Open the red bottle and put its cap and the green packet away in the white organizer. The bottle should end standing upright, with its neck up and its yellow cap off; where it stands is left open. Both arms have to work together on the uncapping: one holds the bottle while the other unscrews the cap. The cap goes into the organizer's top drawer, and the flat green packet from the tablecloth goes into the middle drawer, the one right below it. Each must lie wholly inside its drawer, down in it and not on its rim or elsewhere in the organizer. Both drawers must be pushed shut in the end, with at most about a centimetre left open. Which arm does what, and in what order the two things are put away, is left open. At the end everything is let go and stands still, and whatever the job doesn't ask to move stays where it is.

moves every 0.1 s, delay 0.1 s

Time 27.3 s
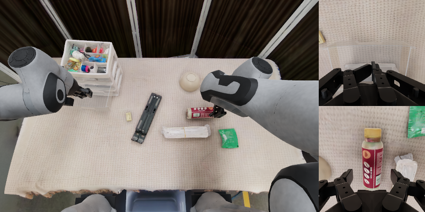C568 R562687319479598499507500400071e562547235 L419670327500599514400499509004e431544221

hold
hold
hold
hold
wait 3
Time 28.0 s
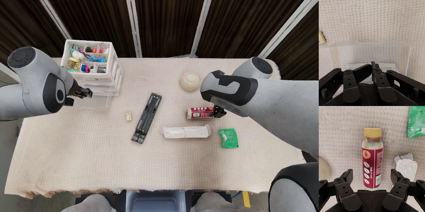C568 R562687319479598499507500400071e562547235 L419670327501599514400499509004e431544221

hold
hold
hold
R498511499499501501500 L499500501500500500540
R495521498 L499500501500500500540
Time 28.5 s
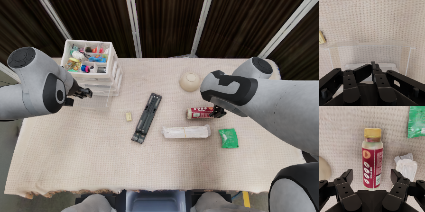C568 R562687319479598499507500400071e562547236 L419670327501599514400499509006e431544221

R493534498 L499500501500500500540
R493543500500501499500 L499500501500500500540
R494544501 L499500501500500500540
R496542501 L499500501500500500540
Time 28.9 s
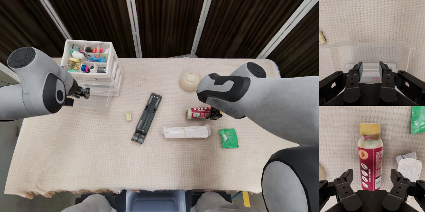C568 R559696318478597497504498400071e562549242 L419670327501599514400499509041e431544221

R498532502 L499500501500500500540
R500524504 L499500501500500500535
R501514506 L499500501500500500526
R502507507503498499500 L500500501500500500517
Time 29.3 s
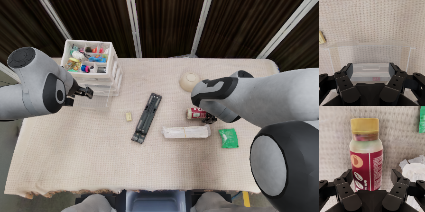C568 R558704317478598496504497400071e561552248 L419670327501599514400499509072e431544221

R503503507503498500460 L511498494500500500508
R503502507502499500460 L523496487
R504502506502499499460 L544494475
R504502505502499499460 L562491465
